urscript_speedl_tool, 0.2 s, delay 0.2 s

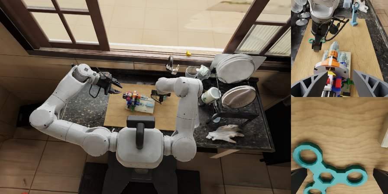R 135 1181 653, 2 97 25, -100 0 6, 85. L -156 939 554, 79 61 -5, -6 0 -100, 43. Camera 1209, 1 88 47, 100 -1 0

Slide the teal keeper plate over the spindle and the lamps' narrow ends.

speedl(in_tool([-0.001, 0.000, -0.003, 0.00, 0.00, 0.00]), a=5) # right
rq_move(168) # right
speedl(in_tool([0.000, 0.000, 0.000, 0.00, 0.00, 0.00]), a=5) # left
rq_move(132) # left
